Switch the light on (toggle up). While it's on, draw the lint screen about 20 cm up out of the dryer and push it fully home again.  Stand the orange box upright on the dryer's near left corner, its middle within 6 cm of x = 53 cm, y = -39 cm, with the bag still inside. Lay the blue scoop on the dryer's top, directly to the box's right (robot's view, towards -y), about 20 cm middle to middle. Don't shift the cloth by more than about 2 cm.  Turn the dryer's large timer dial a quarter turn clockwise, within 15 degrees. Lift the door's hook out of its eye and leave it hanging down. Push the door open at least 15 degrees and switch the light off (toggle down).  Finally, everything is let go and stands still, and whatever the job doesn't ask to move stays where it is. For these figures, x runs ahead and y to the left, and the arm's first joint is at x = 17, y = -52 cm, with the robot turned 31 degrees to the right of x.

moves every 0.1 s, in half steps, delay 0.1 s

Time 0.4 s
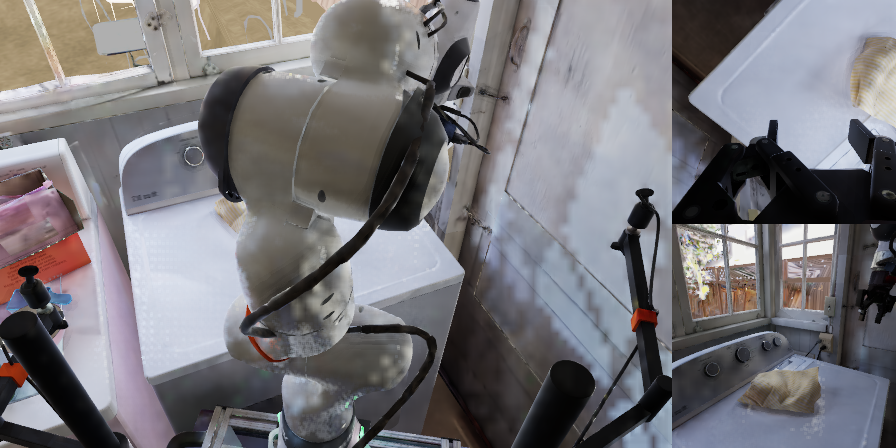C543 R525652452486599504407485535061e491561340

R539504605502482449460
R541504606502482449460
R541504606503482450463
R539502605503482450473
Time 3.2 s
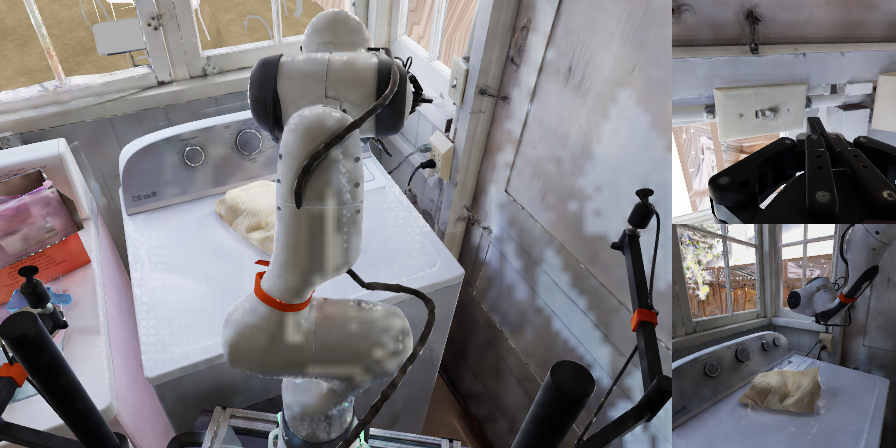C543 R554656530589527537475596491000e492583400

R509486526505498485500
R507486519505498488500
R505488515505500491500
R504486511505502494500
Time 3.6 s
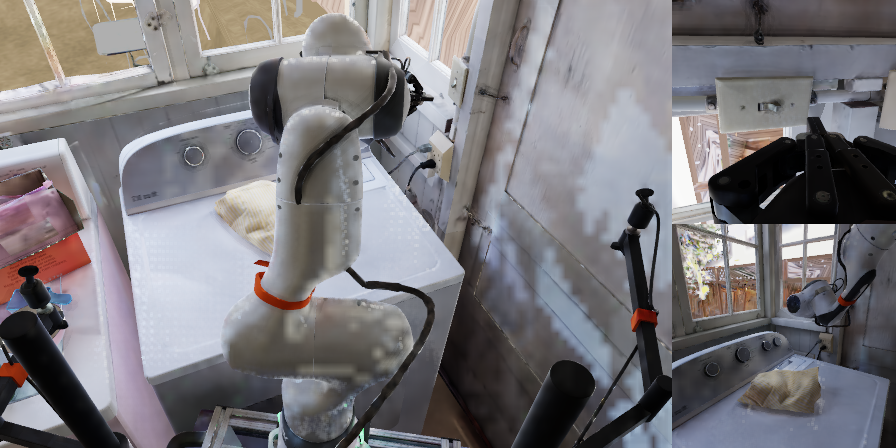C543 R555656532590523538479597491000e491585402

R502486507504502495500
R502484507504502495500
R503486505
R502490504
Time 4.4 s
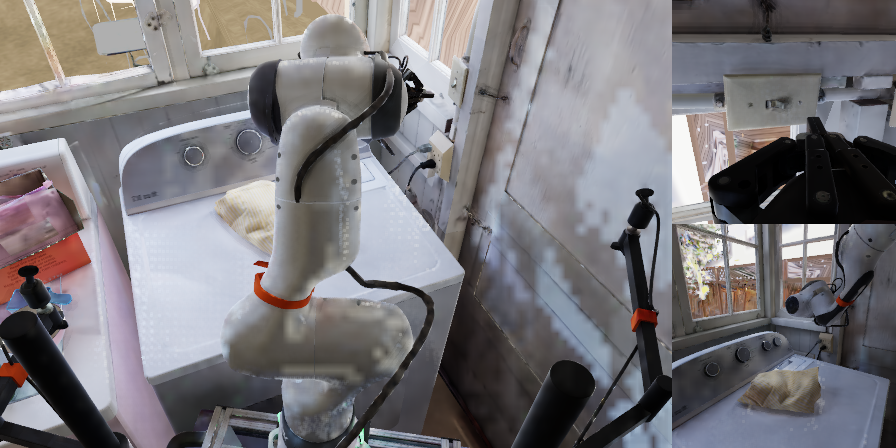C543 R555654533590520538481598493000e491586403

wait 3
R520504504
R539506510
R549508513
R550510519
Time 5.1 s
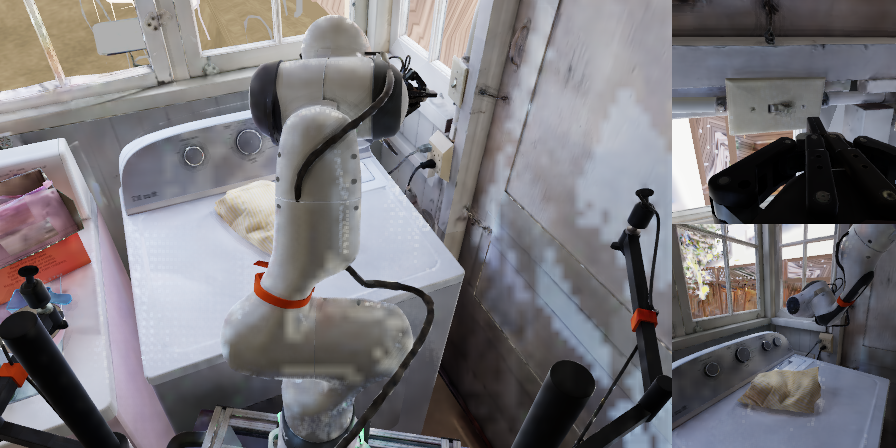C543 R558654533591519537483598493000e491586404

R541512522
R531512522499494504500
R523512519499494504500
R518510518498494506500
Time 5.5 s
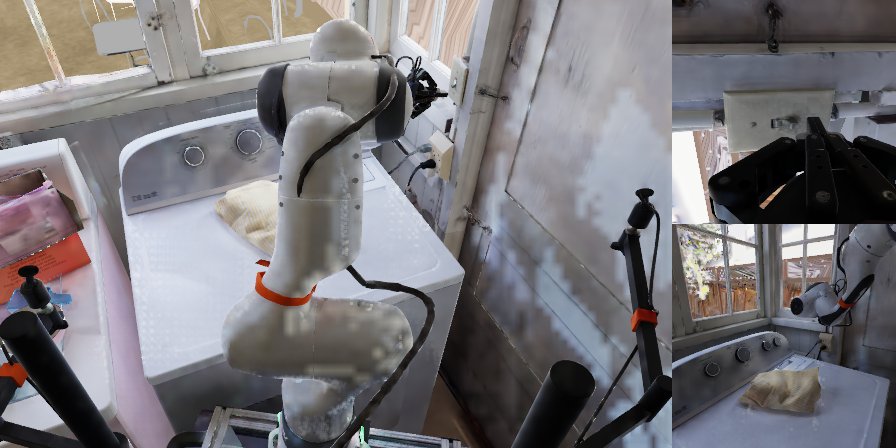C543 R564654535592517536484598494000e493588405

R518510518498494506500
R520508517498494506500
R520508517498494506500
R518508516496494505500
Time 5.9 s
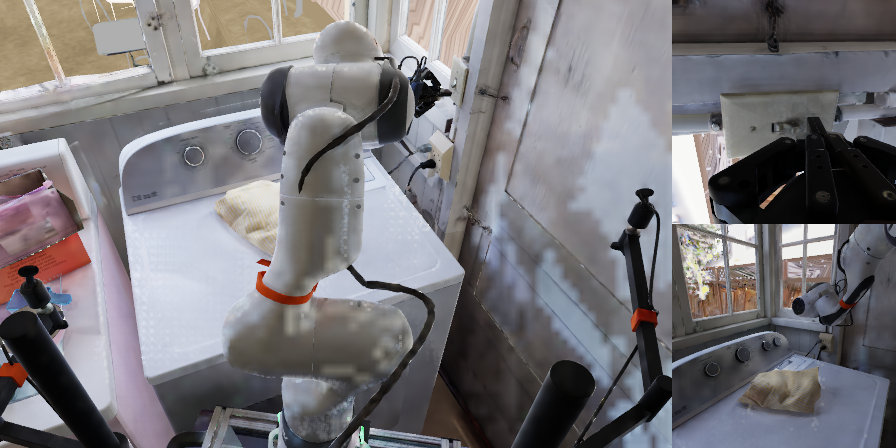C543 R567655536592518536483598495000e494590406

R511508515496494505500
R505508512496496505500
R502508510496494505500
R502508510496494505500
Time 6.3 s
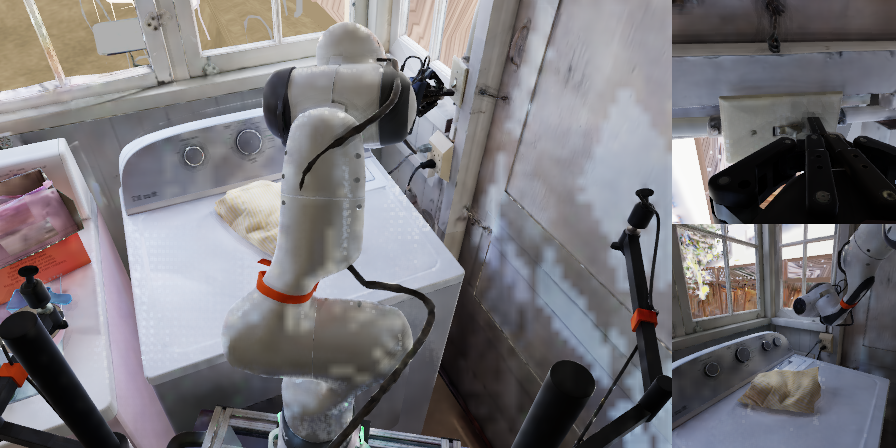C543 R568655537591518537483598495000e495590407

R503506505495496503500
R505504504
hold
hold
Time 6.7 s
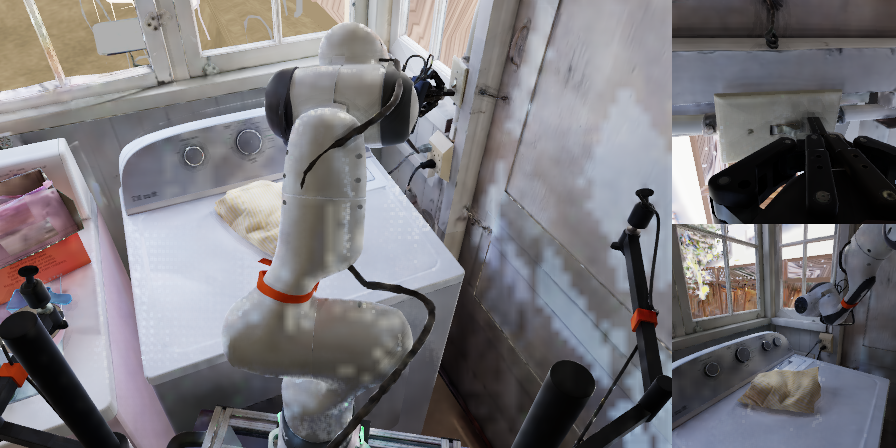C543 R569655538590519538482598493000e495590407

R497502500
R496502499
R501496498
R504492498
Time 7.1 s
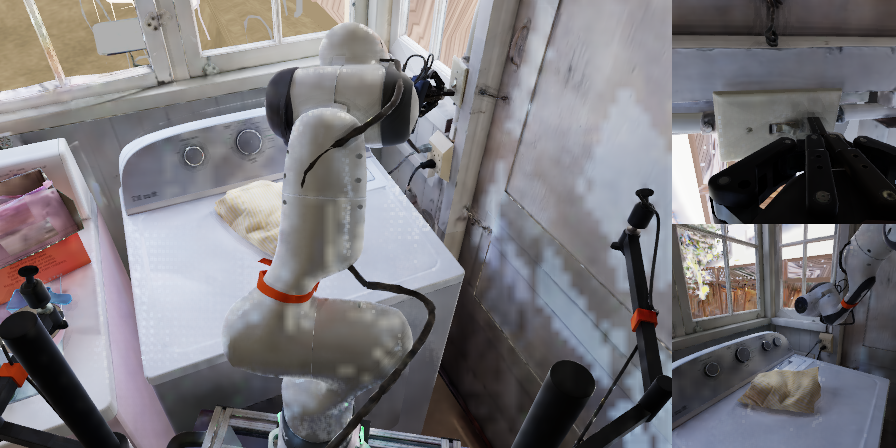C543 R569655538590520538482598492000e496590407

R507486498
R505482497
R505476497
R507468495
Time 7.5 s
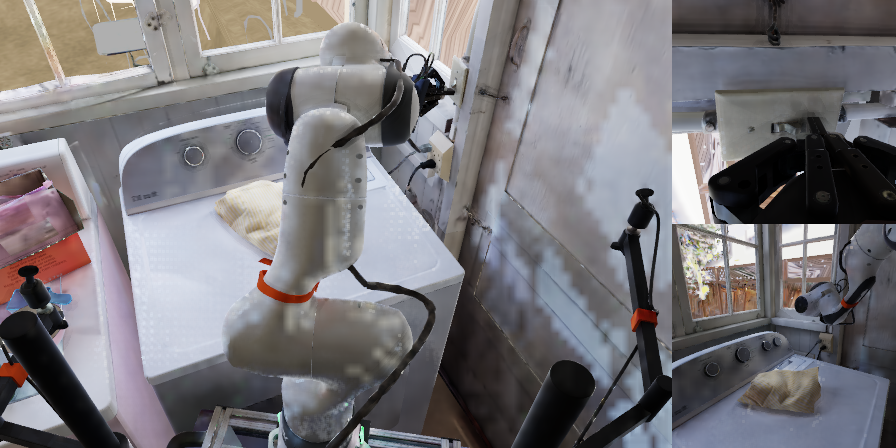C543 R569655538590520539482598492000e496590407

R507462495
R507456495
R507456495
R508456494
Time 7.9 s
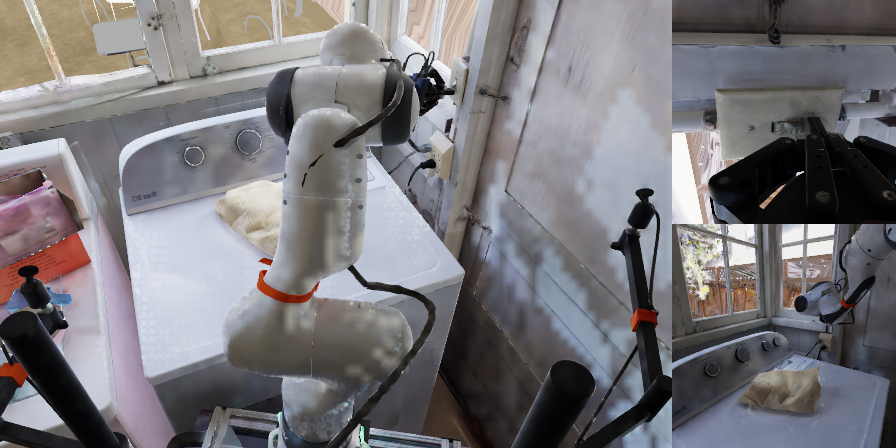C543 R569655538590521538481598491000e496590407

R509458492
R512460492
R509468489
R508476488
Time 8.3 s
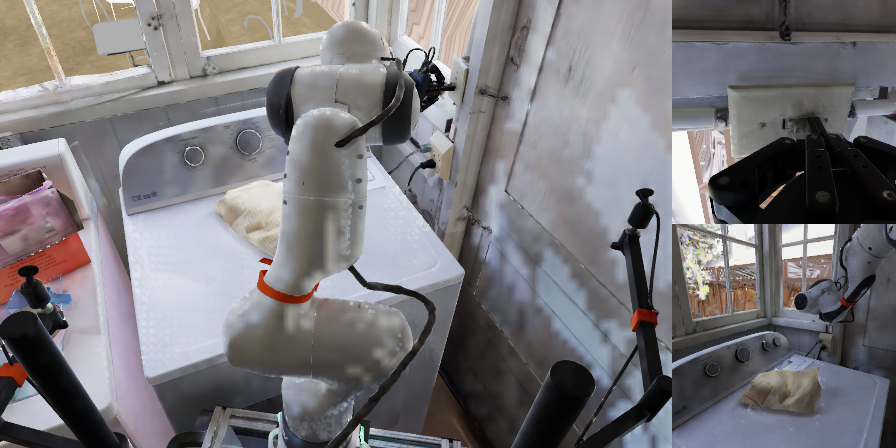C543 R569652539590520539482598492000e496590406

R508480488
R508482488
R508482488
R508482488
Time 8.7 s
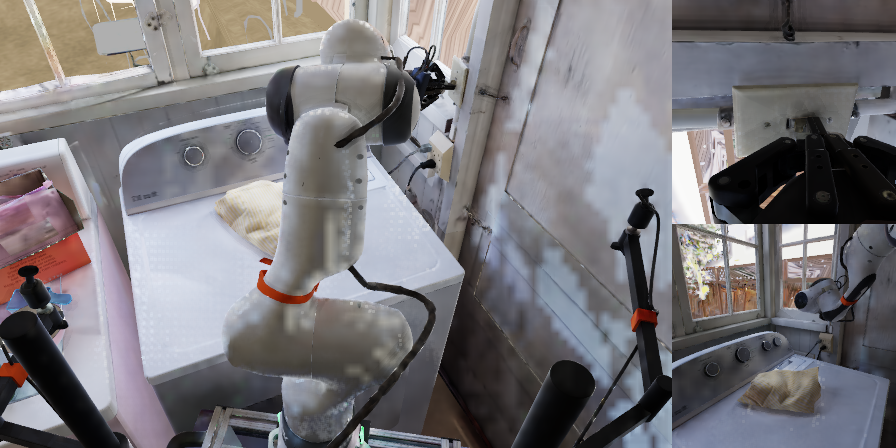C543 R569652539590521539481598492000e496590406

R509482489
R498508487
R485532487
R456534478
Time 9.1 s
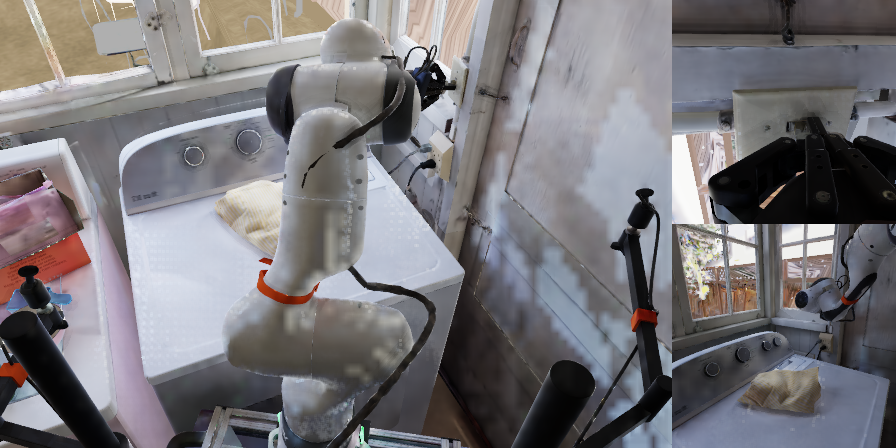C543 R569652538590521538480598491000e496589405

R427538472
R398542468
R406542475
R410544479493488505500
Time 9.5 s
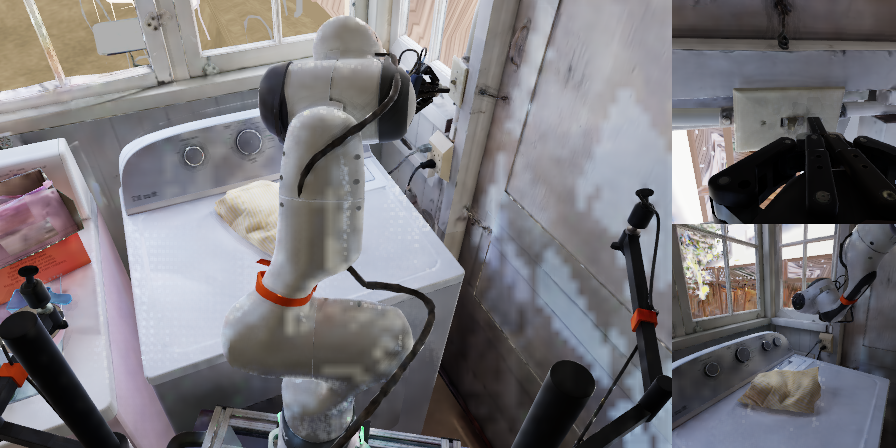C543 R563652535591520537482598491000e494587404

R421548482481478510500
R424550485471470515500
R421552491463464518500
R418554491461462522500
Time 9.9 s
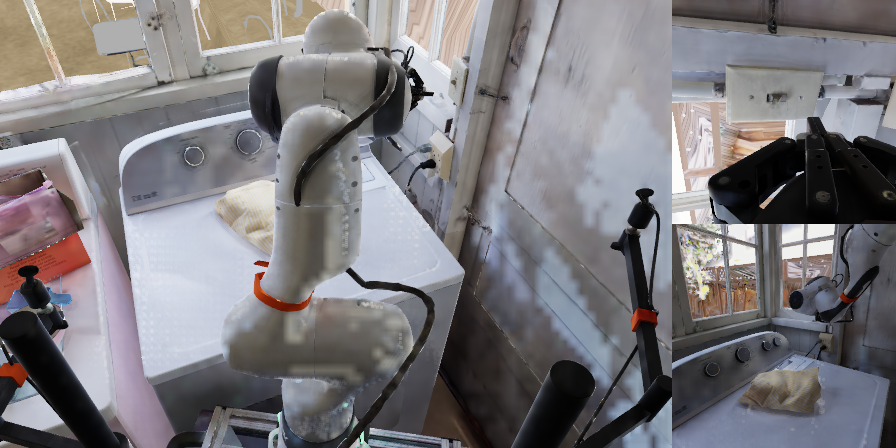C543 R554654534586526543481596481000e492583400

R416560491458462522500
R416564491458462522500
R414566493458462522500
R414570493458464522500
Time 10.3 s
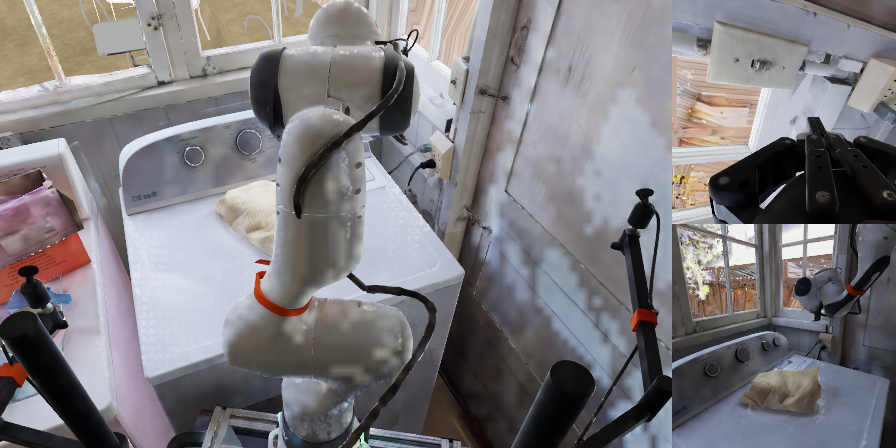C543 R545656533575542551479589459000e493578394

R416570494458464522500
R416572494458462522540
R419574494459462520540
R420574492461462522540
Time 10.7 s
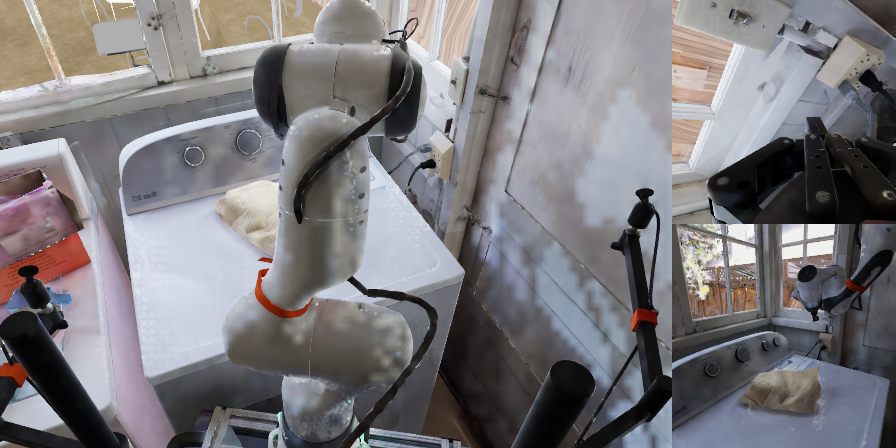C543 R536660533562559553481576438006e495576392

R423576492461462522540
R423578492459464523540
R423578492459464523537
R421580493459462523528
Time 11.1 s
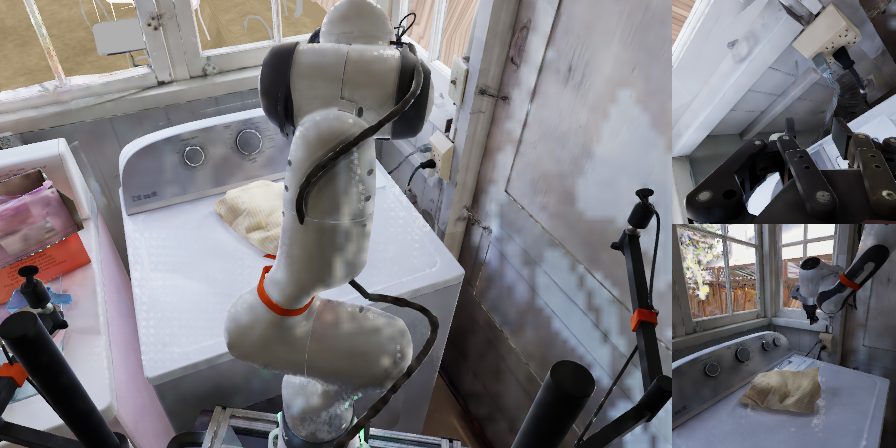C543 R527665531547573549489560421043e497576391

R425584496459464520519
R427588496458464522509
R428590499458466522500
R428588504458466522500
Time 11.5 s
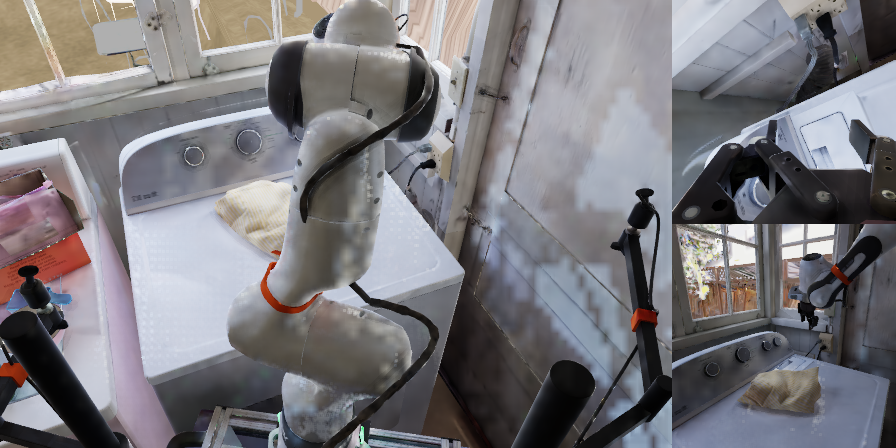C543 R519670529532586541501543410067e499576391

R430586508458468522500
R430586511456468523500
R429586513456468523500
R432588515458468525500
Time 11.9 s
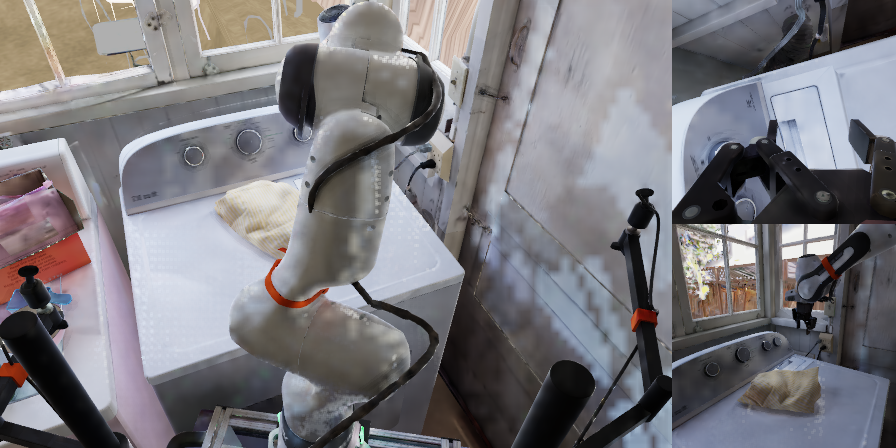C543 R511676526520594527516524404066e502580395

R435588515457468526500
R437592515457468526500
R442592516457468526500
R443610517468480522500
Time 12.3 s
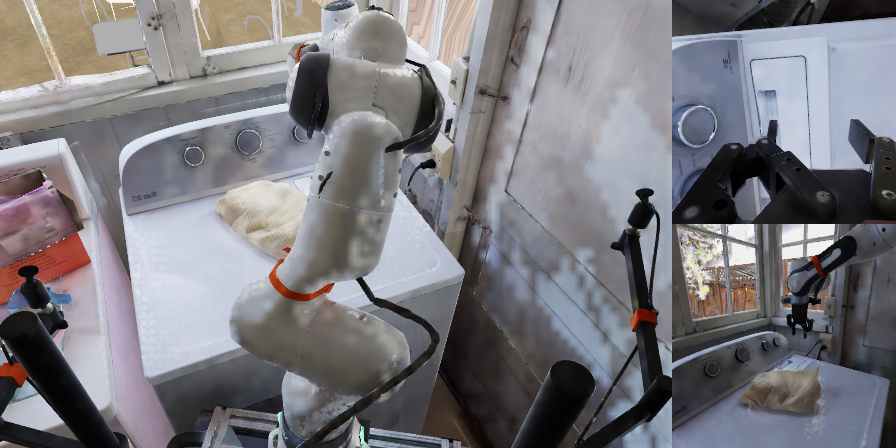C543 R505682525510599509533505406066e504588403

R442626519480490517500
R443634514488498514500
R451616508491502511500
R460604510495502509500
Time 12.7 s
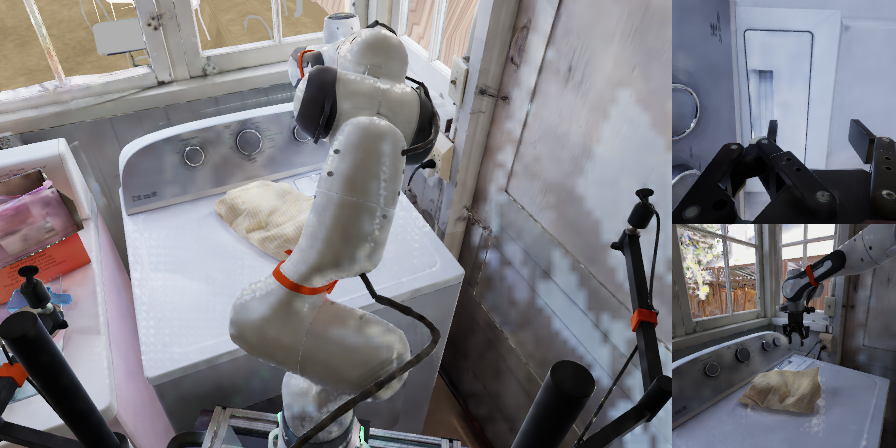C543 R500693525504600499540498408066e505597410

R470594514498504506500
R473590513499504504500
R476586513
R478582513
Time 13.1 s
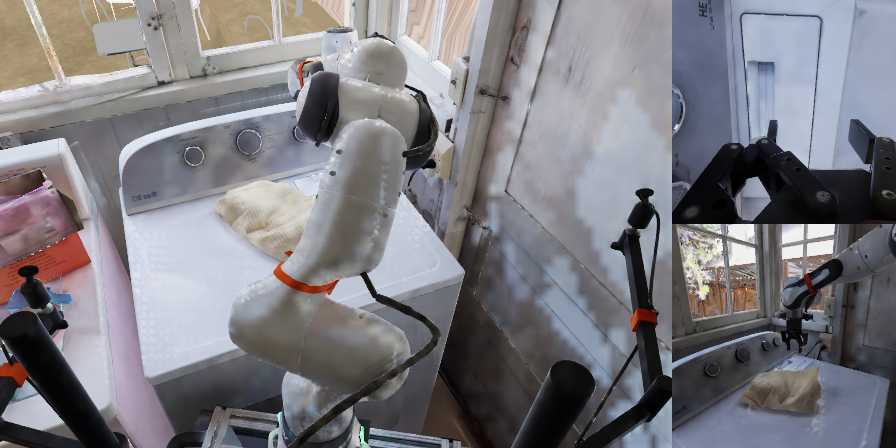C543 R498701525502600498541497409066e506600412

R480578512
R481574510
R481570510
R481570510
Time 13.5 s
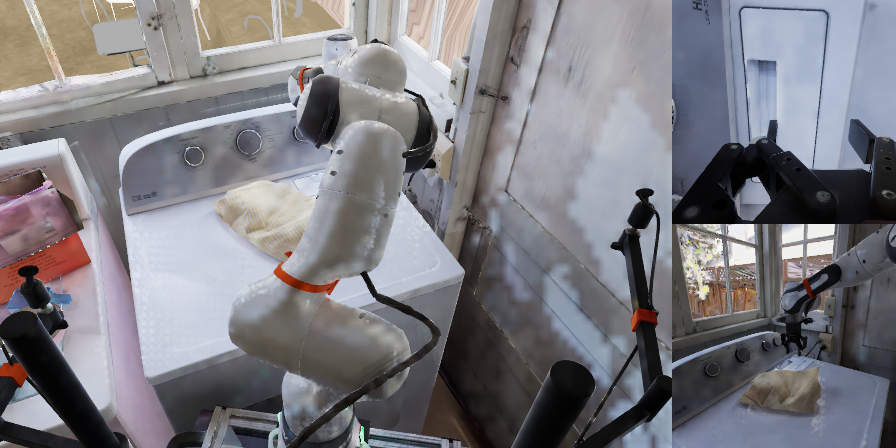C543 R497705526501600498541498409066e506602413

R481570510
R482566508
R482562508
R485556508
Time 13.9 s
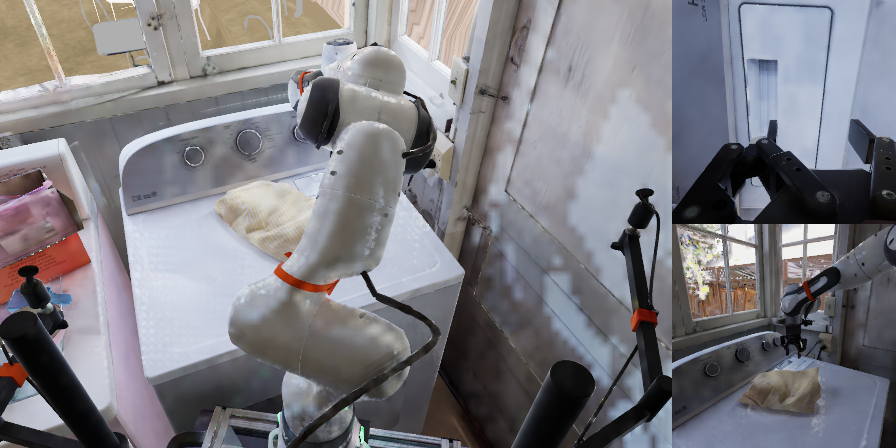C543 R497707526501600498541498409066e506603413

R485554508
R485552508
R485546508
R489534507
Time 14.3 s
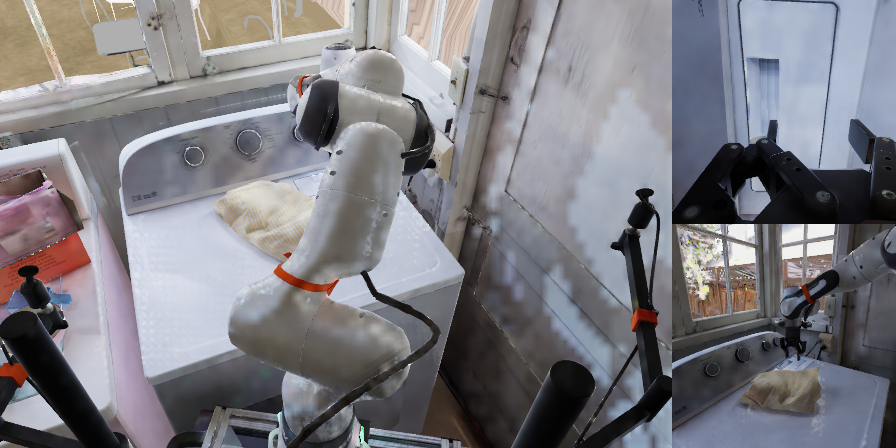C543 R496711526501600498541498409066e505605414

R495516506
R502500504
R503492503
R503490500
